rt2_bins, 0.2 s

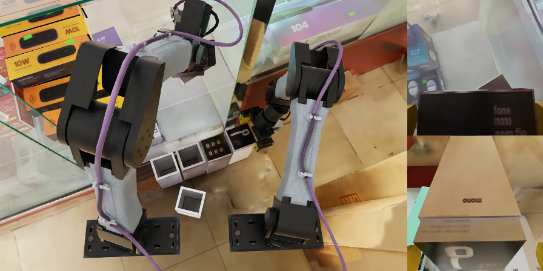R 325 -178 224, -13 34 -93, -94 -35 1, 92. L 456 34 518, 57 4 -82, 5 -100 -1, 93. Camera 2 16 1156, 33 -3 -94, -4 -100 2

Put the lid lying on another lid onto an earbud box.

0 126 128 130 128 129 128 0 128 128 125 128 128 128 0
